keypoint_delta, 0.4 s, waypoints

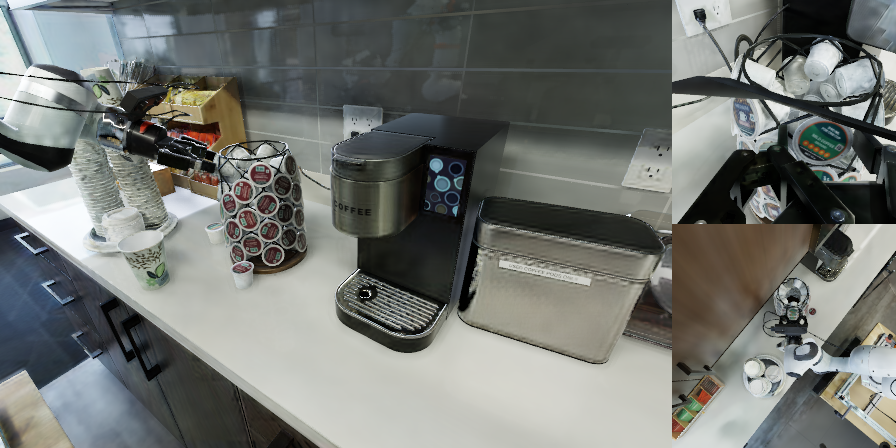R -271 216 697, 92 39 6, 6 0 -100, 60. Camera 462, -1 47 88, 100 3 0

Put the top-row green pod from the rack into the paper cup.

R500500500502500470498500530
